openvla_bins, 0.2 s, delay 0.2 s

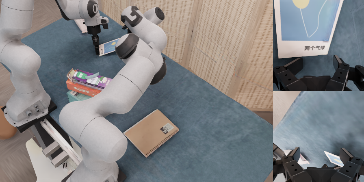R -74 -328 1632, -58 17 80, 1 98 -20, 78. L -227 -232 1615, 9 89 45, 19 43 -89, 62. Camera 1131, 1 -63 -78

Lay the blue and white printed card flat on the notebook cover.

127 128 128 127 128 128 236 128 128 128 128 128 128 185
